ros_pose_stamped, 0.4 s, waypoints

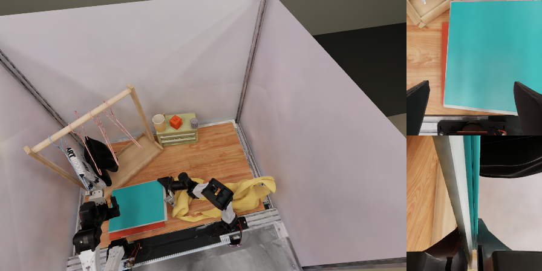R 316 59 136, 20 96 -18, 5 17 98, 7. L 173 303 282, 76 0 -65, 1 -100 0, 87. Camera -198 -96 1334, 54 -12 -83, -22 -98 0
right_pose: {position: {x: 0.3162, y: 0.0589, z: 0.1360}, orientation: {x: 0.085, y: 0.762, z: 0.639, w: 0.061}}
right_gripper: {position: 0.0070}
left_pose: {position: {x: 0.1731, y: 0.3034, z: 0.2816}, orientation: {x: -0.908, y: -0.003, z: -0.419, w: 0.000}}
left_gripper: {position: 0.0872}

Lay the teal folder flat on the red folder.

right_pose: {position: {x: 0.3111, y: 0.0835, z: 0.1097}, orientation: {x: 0.072, y: 0.781, z: 0.619, w: 0.049}}
right_gripper: {position: 0.0000}
left_pose: {position: {x: 0.1730, y: 0.3035, z: 0.2813}, orientation: {x: -0.908, y: -0.003, z: -0.418, w: 0.000}}
